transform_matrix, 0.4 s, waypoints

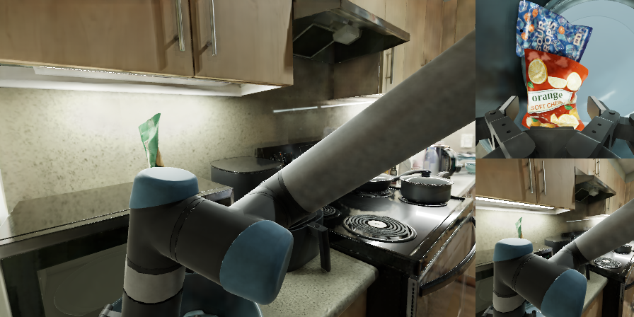R 491 422 102, 16 14 -98, -54 -81 -21, 85. Camera 171 466 450, 81 -57 -14, -58 -81 -5
matrix: 0.823 -0.544 0.162 0.491 -0.565 -0.813 0.144 0.422 0.054 -0.211 -0.976 0.102; gripper: 0.085

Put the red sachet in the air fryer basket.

matrix: 0.823 -0.544 0.161 0.496 -0.565 -0.812 0.144 0.424 0.053 -0.210 -0.976 0.069
